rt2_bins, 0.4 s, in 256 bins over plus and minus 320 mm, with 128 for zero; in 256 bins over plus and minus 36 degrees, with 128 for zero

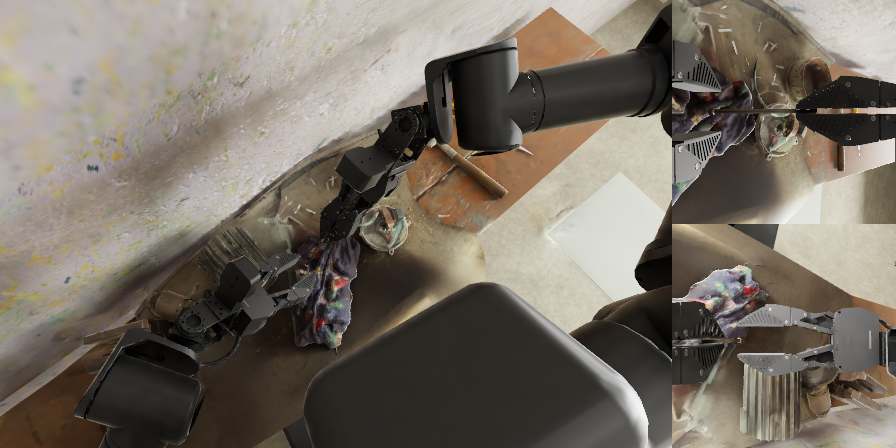R 308 -49 206, -17 62 -77, 97 26 0, 4. L 288 25 139, 20 -73 -66, -97 -26 0, 39. Camera 145 28 839, 26 -14 -95, -48 -88 0

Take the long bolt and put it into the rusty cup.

0 139 115 125 133 132 97 255 128 128 128 128 128 128 160
